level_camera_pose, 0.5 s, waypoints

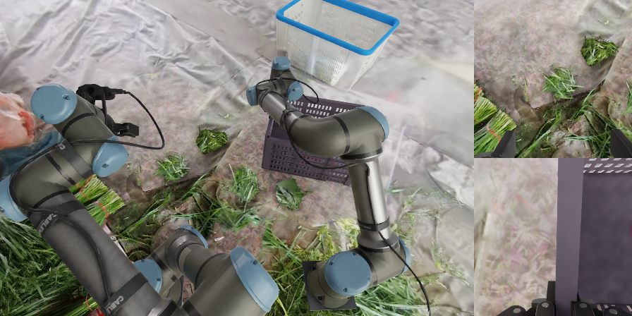R 168 998 928, -1 100 -1, 97 1 -24, 14. L -361 622 506, -4 87 48, 100 2 3, 88. Camera 1237, -1 83 56, 100 1 0
R542750482499600499597501476014 L410655377496587548600502503088

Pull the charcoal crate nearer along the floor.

R538750483498600499597501477000
